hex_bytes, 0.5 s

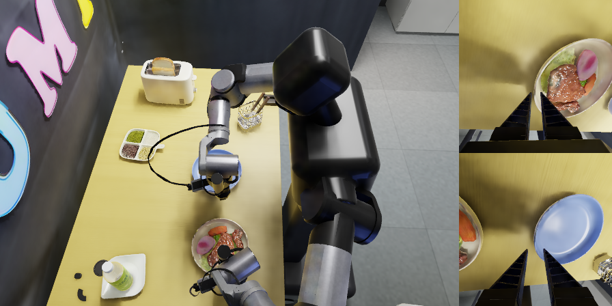R -25 1110 563, -4 98 19, -21 -20 96, 34. L 6 1142 258, -8 98 19, -38 -20 90, 21. Camera 1183, 0 84 55, 100 0 0

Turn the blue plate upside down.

7FC7FC8028007F4802ACE7FD7F87F07F680D802C72
